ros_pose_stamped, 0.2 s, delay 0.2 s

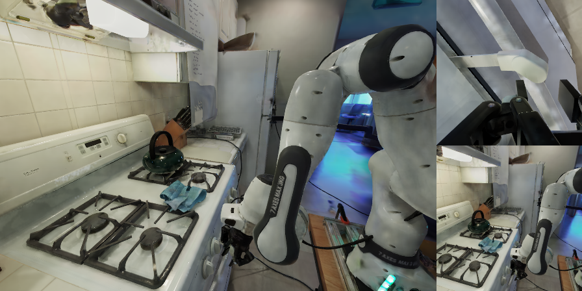R 443 87 -116, 29 1 -96, -82 52 -24, 34. Camera 358 522 451, 29 -90 -33, -95 -32 4
pose: {position: {x: 0.4428, y: 0.0865, z: -0.1164}, orientation: {x: -0.484, y: 0.863, z: -0.068, w: 0.130}}
gripper: {position: 0.0344}

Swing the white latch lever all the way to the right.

pose: {position: {x: 0.4491, y: 0.0855, z: -0.1252}, orientation: {x: -0.476, y: 0.865, z: -0.071, w: 0.139}}
